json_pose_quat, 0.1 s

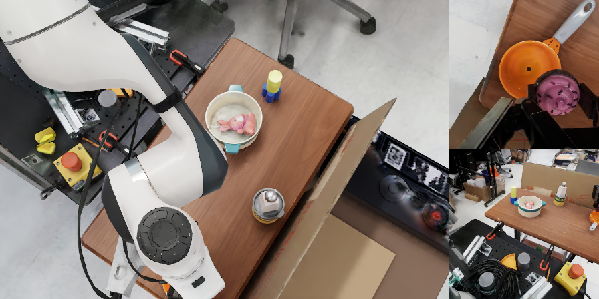R 627 -232 94, 2 -1 -100, -49 87 -2, 50. Camera 733 -250 1041, -19 24 -95, 78 62 0
{"arm": {"position": [0.627, -0.232, 0.094], "rotation": [0.006, -0.254, 0.967, -0.007], "gripper": 0.050}}

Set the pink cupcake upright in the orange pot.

{"arm": {"position": [0.638, -0.246, 0.089], "rotation": [-0.002, -0.260, 0.966, -0.002], "gripper": 0.009}}
